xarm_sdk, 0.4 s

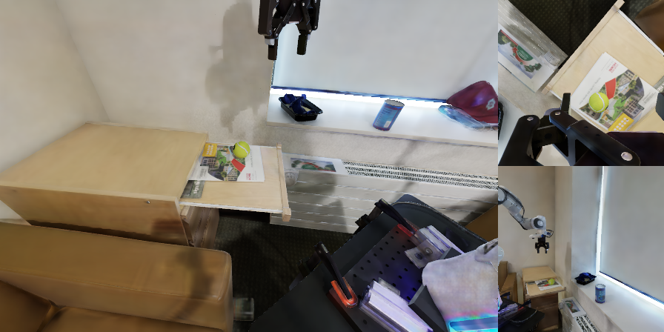R 487 22 333, -6 -7 -100, -7 100 -6, 89. Camera 138 358 408, 62 -45 -64, -54 -84 6
arm.set_servo_cartesian([487.0, 22.4, 333.4, -176.3, -3.5, -176.2])
arm.set_gripper_position(844)

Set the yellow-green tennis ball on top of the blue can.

arm.set_servo_cartesian([587.7, 29.3, 219.2, -178.8, -1.4, -178.8])
